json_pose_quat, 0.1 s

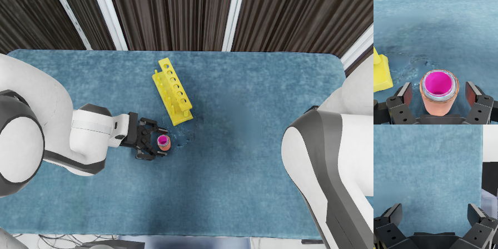R 324 -255 300, -1 -2 -100, -100 0 1, 85. L 403 105 38, 7 -83 -56, -100 -9 0, 70. Camera 137 -12 849, 39 5 -92, 9 -100 -2
{"right": {"position": [0.324, -0.255, 0.300], "rotation": [0.013, 0.707, -0.707, 0.003], "gripper": 0.085}, "left": {"position": [0.403, 0.105, 0.038], "rotation": [0.318, 0.653, -0.594, 0.346], "gripper": 0.070}}

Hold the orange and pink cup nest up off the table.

{"left": {"position": [0.404, 0.104, 0.031], "rotation": [0.315, 0.655, -0.597, 0.341]}}
